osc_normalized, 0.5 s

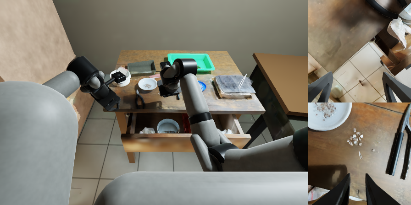R 575 -2 62, 48 11 -87, 26 -97 2, 21. L 505 237 64, 28 -17 -95, -68 -73 -7, 69. Base. Camera 62 57 537, 69 0 -72, 0 -100 0

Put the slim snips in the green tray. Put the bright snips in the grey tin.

[0.085, -0.101, -0.011, 0.030, 0.016, -0.130, 0.53, 0.117, -0.250, -0.001, -0.072, -0.107, 0.510, -0.55, 0.000, 0.000, 0.000]
